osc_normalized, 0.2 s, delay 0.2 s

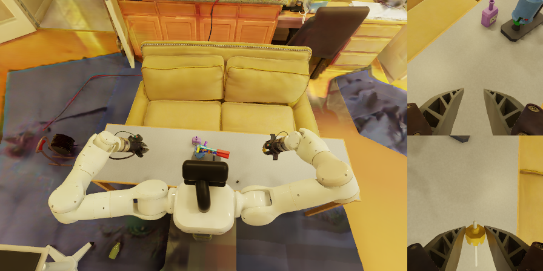R 385 -345 381, 24 33 -91, 96 8 28, 23. L 347 359 393, 33 -44 -83, -80 -60 0, 26. Camera -164 -8 1500, 49 3 -87, 6 -100 0

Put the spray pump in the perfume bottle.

[0.091, 0.362, -0.004, 0.224, 0.028, -0.026, 1.00, 0.000, 0.000, 0.000, 0.000, 0.000, 0.000, 0.38]
